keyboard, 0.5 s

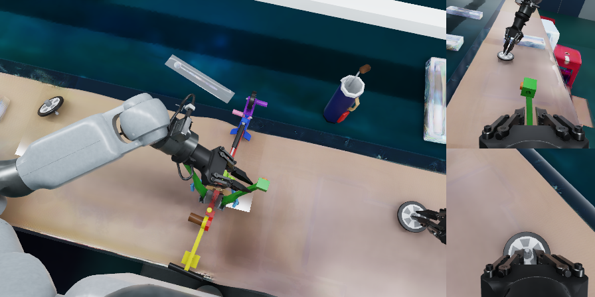R 512 1021 128, -35 87 36, 72 0 69, 18. L 58 867 174, 77 54 -34, -25 -23 -94, 20. Camera 1060, 0 96 29, 100 0 0

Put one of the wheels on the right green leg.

R> a1 r8 x18 L> a68 r23 s11 i8 q1 l6 z9
